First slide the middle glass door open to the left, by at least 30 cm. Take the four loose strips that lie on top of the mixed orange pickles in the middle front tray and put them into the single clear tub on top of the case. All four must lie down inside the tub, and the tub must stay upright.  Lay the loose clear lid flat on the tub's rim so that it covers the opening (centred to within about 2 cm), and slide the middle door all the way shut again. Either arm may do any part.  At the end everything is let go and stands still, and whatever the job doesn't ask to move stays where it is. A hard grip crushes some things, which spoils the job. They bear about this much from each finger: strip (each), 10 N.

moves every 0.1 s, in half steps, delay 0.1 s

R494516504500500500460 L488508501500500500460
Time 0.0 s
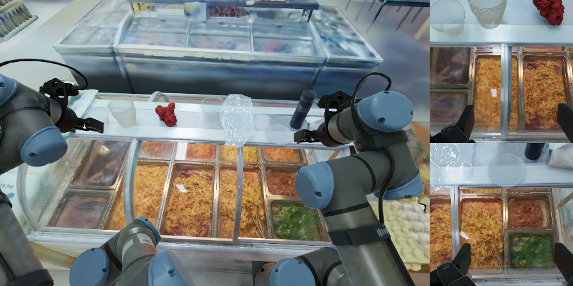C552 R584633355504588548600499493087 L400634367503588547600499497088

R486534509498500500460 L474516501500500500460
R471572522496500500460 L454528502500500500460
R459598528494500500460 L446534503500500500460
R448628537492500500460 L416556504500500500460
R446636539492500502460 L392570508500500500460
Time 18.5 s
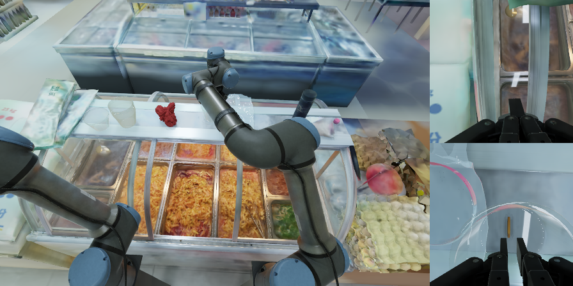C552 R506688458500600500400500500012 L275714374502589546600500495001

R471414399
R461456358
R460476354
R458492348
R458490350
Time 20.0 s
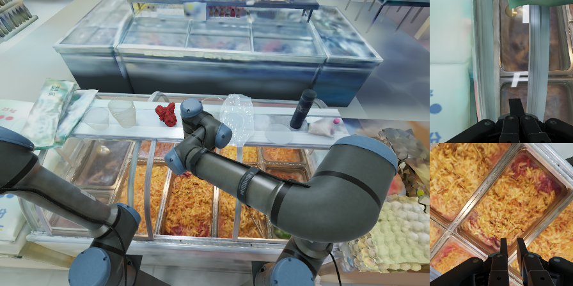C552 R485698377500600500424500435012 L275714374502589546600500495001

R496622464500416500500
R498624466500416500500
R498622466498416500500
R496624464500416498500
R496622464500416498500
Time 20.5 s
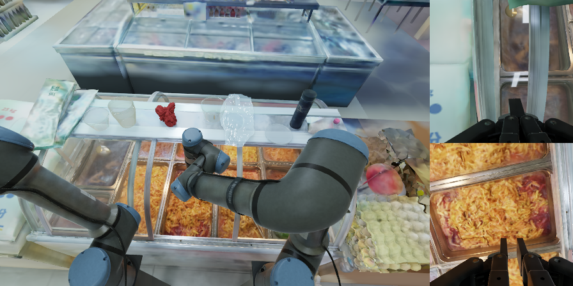C552 R484722370499600500476500403012 L275714374502589546600500495001

R498624464500414498500
R498624464498414498500
R498624464498416498500
R498624464498416500500
R498624464500416500500
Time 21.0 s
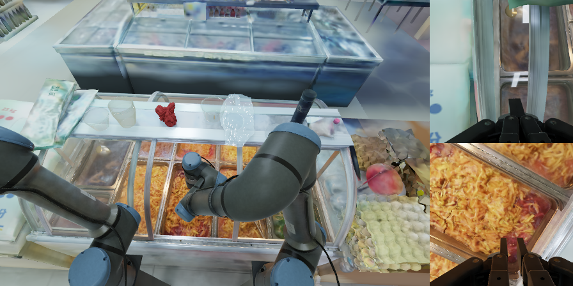C552 R482752361500600500548500412012 L275714374502589546600500495001

R498624462500414500500
R498624462500416498500
R502632462500418498500
R502640460500422498500
R506644462500436498500
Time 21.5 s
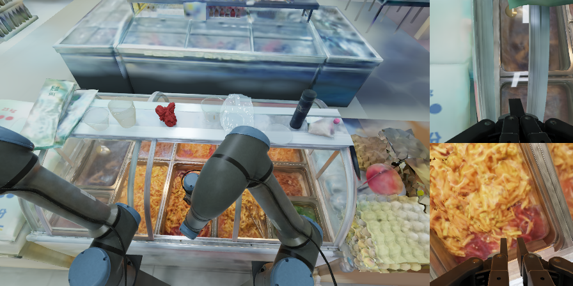C552 R481781353500600500592500461012 L275714374502589546600500495001

R506642464498450498500
R510638467498472500500
R510634469498486500500
R513614473
R509594478
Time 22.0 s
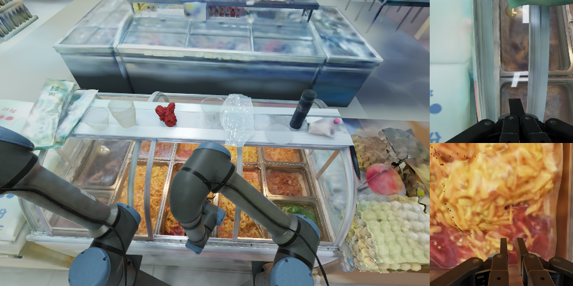C552 R483812346500600500599500489012 L275714374502589546600500495001

R507552486
R504524494
R504502498
R504502498
R504502498
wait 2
R503520514
R503538528
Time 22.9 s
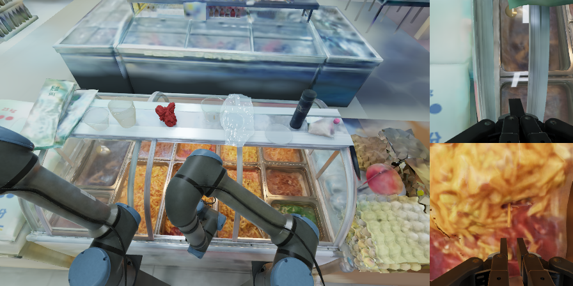C552 R483821344500600500599500489012 L275714374502589546600500495001

R504548532
R505546522
R503540510
R500534504
R500520500
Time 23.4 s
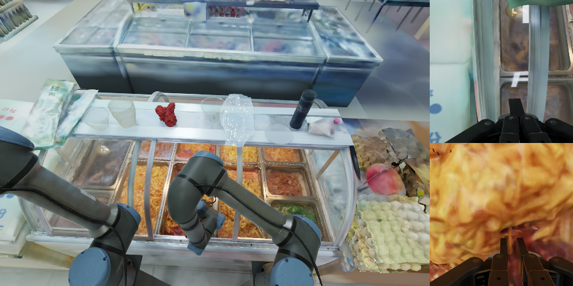C552 R484830348500600499599500489012 L275714374502589546600500495001

R500508500
hold
hold
hold
R500502500500500500491
R500502500500500500491
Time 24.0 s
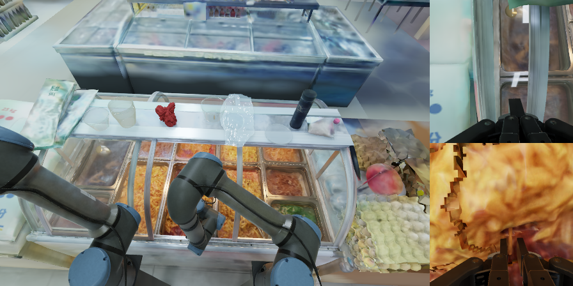C552 R484832348500600499599500489012 L275714374502589546600500495001

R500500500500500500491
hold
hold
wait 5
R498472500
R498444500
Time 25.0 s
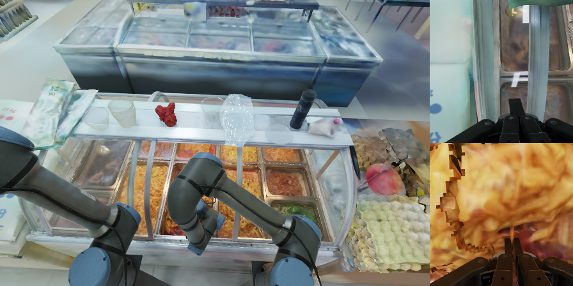C552 R484832348500600499599500489003 L275714374502589546600500495001

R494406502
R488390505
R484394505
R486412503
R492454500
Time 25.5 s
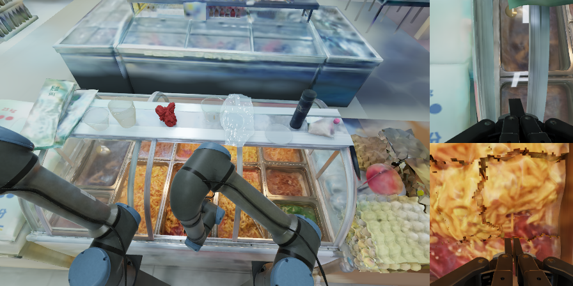C552 R482811349500600500599500489003 L275714374502589546600500495001

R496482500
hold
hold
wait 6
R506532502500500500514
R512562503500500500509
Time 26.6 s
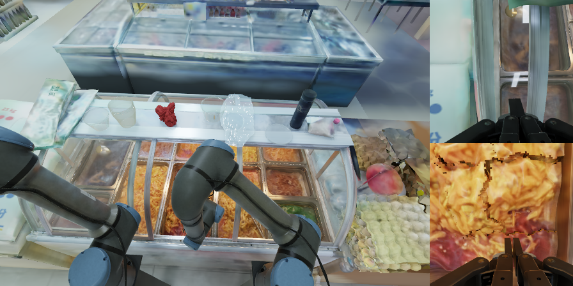C552 R481808349500600499599500489004 L275714374502589546600500495001

R516594505500500500509
R516600505
R510588503
R506568502
R500542500
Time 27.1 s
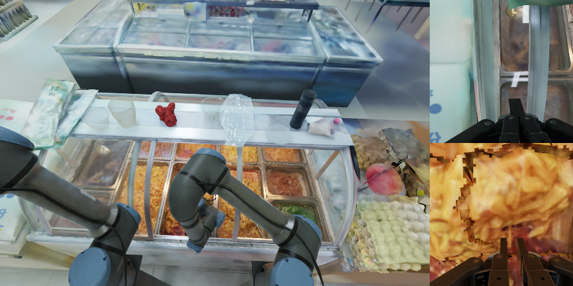C552 R484827350500600499599500489012 L275714374502589546600500495001

R500532500
R500514502
R500506502
hold
hold
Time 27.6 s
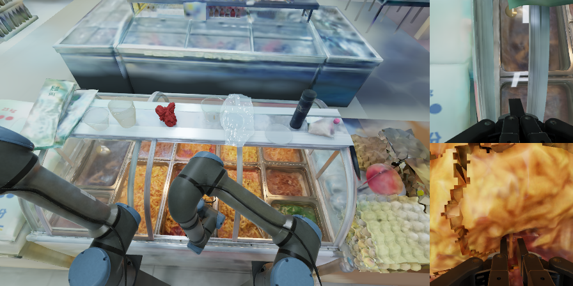C552 R484832350500600499599500489012 L275714374502589546600500495001

R500500500500500500491
R500500500500500500491
R500500500500500500491
hold
hold
hold
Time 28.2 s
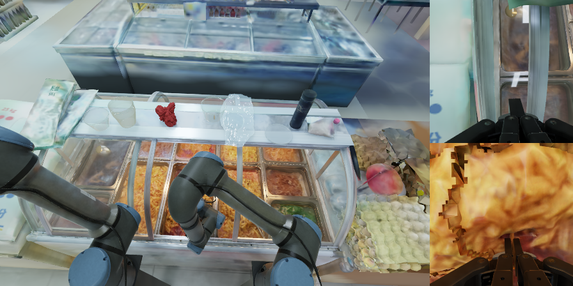C552 R484832350500600499599500489003 L275714374502589546600500495001

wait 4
R500472500
R500444500
R494404502
R486386503
R484392503
R484410501
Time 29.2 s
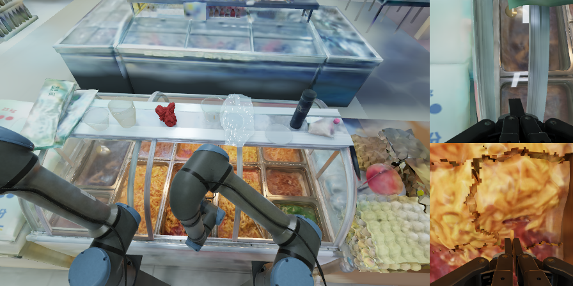C552 R483818350500600499599500489003 L275714374502589546600500495001

R490452501
R494478500
hold
hold
R500466500
R500432500
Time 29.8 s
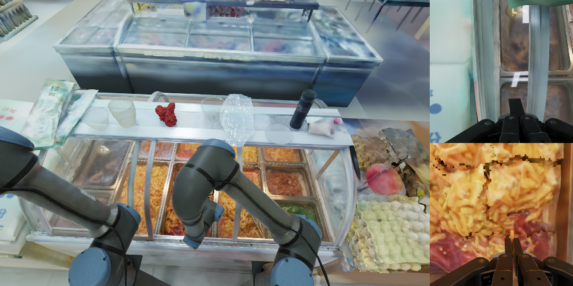C552 R481807350500600499599500489003 L275714374502589546600500495001

R501380510
R501356520
R504338534
R504338540
R506338544
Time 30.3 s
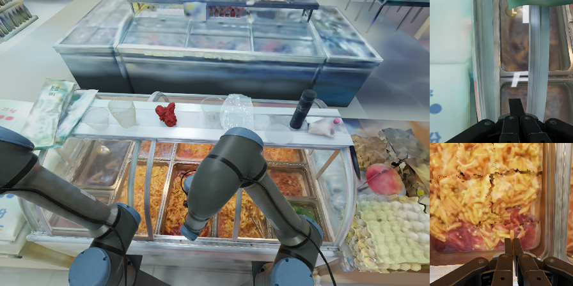C552 R482779354501600499599499489003 L275714374502589546600500495001

R504338546
R504340546
R504340546
R506338546
R506338548
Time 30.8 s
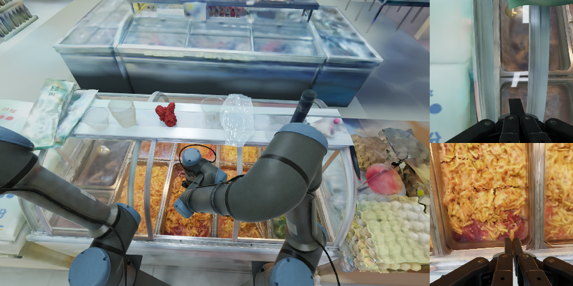C552 R483746363501600499599499489003 L275714374502589546600500495001

R506338546
R506340546
R507340550
R507342554
R512350569
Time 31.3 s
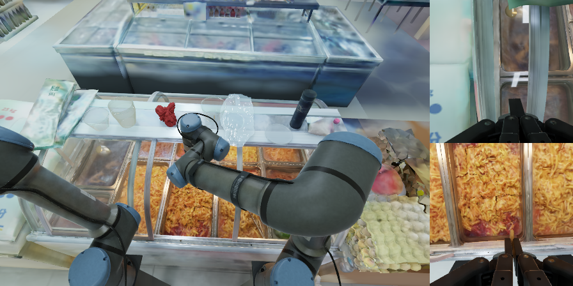C552 R484706375500600499599499489003 L275714374502589546600500495001

R518358583
R526382611
R530404625
R535438644
R538460650
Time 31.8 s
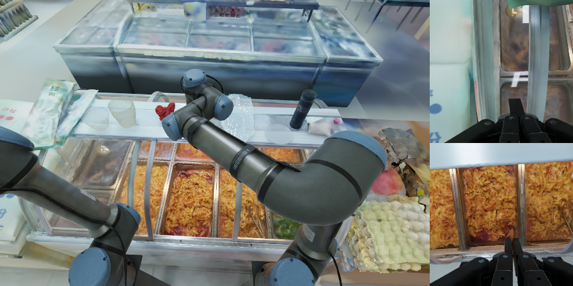C552 R489678398500600499599500489003 L275714374502589546600500495001

R540490658
R542506658
R544518660
R542522660
R542524656
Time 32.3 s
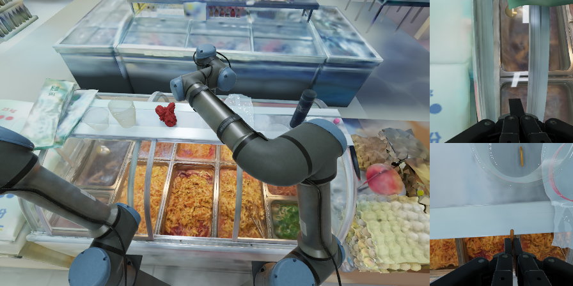C552 R497675430500600499599500489003 L275714374502589546600500495001

R540524650
R534518618
R525514589
R514508541
R507504520
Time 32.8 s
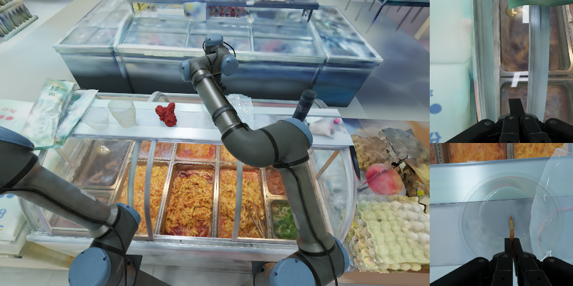C552 R505679460500600499599500489003 L275714374502589546600500495001

hold
hold
hold
hold
R498528500
R494554500
